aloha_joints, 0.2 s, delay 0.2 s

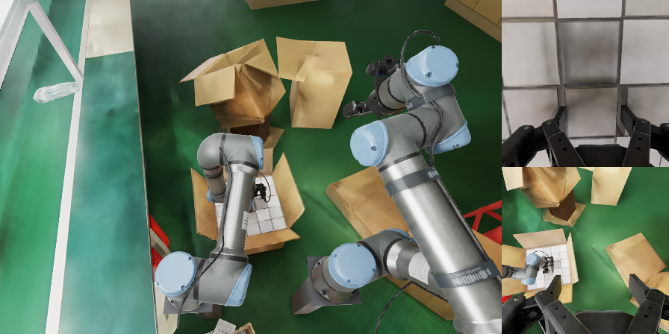R joints -72 -54 -111 -78 81 15, 375 -312 1162, 47 -1 -88, 0 -100 1, 88. L joints -100 -168 -99 -5 89 71, 494 30 334, -4 0 -100, -99 -15 4, 73. Camera -176 49 1725, 56 -3 -83, -5 -100 0
[-1.741, -2.936, -1.727, -0.081, 1.560, 1.237, 0.83, -1.256, -0.951, -1.940, -1.354, 1.420, 0.256, 1.00]

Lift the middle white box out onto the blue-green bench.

[-1.745, -2.947, -1.739, -0.019, 1.569, 1.232, 0.83, -1.256, -0.951, -1.940, -1.354, 1.420, 0.256, 1.00]
